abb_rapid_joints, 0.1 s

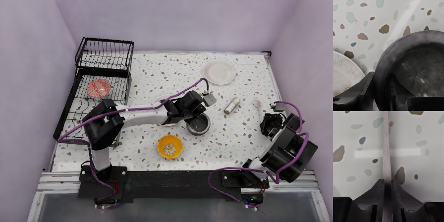R joints -41 77 20 12 -31 -28, 264 -429 20, 79 1 -61, 1 -100 0, 10. L joints -60 103 70 -11 -9 2, 262 -82 100, 50 -53 -69, -81 -58 -14, 17. Camera -195 32 942, 49 1 -87, 4 -100 1
T_ROB_R: MoveAbsJ [-40.8,77.3,19.8,11.9,-31.5,-27.8], vmax, fine, tool0;
T_ROB_R: g_MoveTo 10.2;
T_ROB_L: MoveAbsJ [-59.5,103.0,69.5,-10.5,-9.3,2.3], vmax, fine, tool0;
T_ROB_L: g_MoveTo 16.6;

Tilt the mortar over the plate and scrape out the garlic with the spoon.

T_ROB_R: g_MoveTo 0.0;
T_ROB_L: MoveAbsJ [-55.8,103.0,65.6,-10.6,-2.3,-2.9], vmax, fine, tool0;
T_ROB_L: g_MoveTo 0.0;
